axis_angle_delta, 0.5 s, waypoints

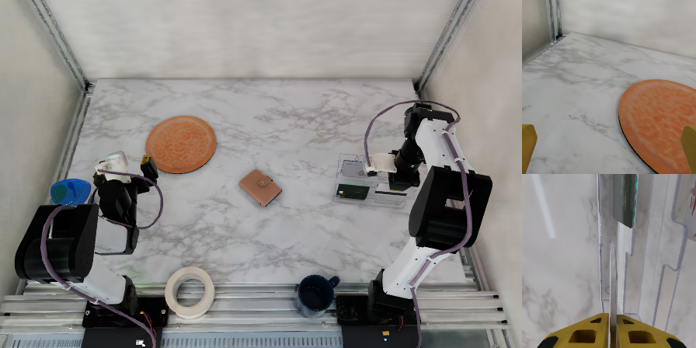R 300 -373 94, -6 1 -100, 99 -11 -7, 3. L 363 338 107, 97 18 -18, 20 -97 13, 93. Camera -164 -6 944, 51 -2 -86, -1 -100 1

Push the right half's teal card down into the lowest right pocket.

right position: 0.6 -0.1 -3.3; rotation: 0.21 0.98 -0.01 5.7; gripper: 0.0
left position: 0.0 0.0 0.0
